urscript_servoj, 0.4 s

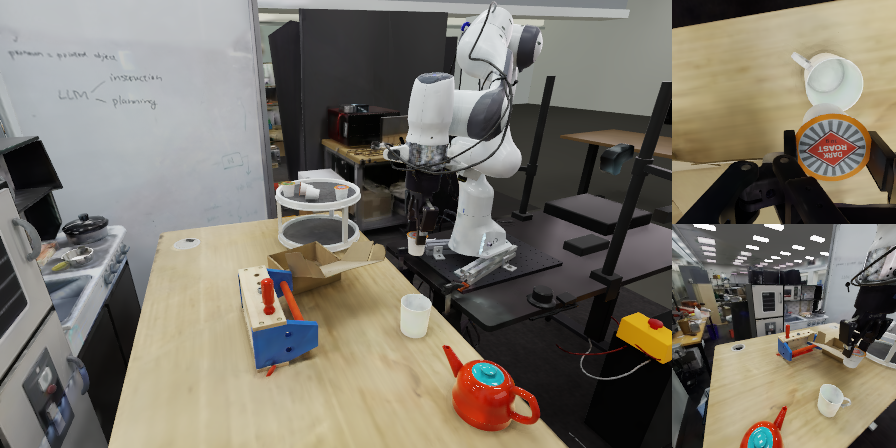R joints 8 -6 25 -128 1 124 45, 431 286 243, 2 0 -100, 23 97 1, 49. Camera 904 944 610, -35 -85 -39, -92 38 0
servoj([0.1428, -0.0971, 0.4398, -2.2261, 0.0242, 2.1700, 0.7790])
rq_move(113)

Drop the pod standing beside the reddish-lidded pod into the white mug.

servoj([0.1723, 0.0975, 0.4601, -2.2109, -0.0783, 2.3120, 0.9204])
rq_move(227)
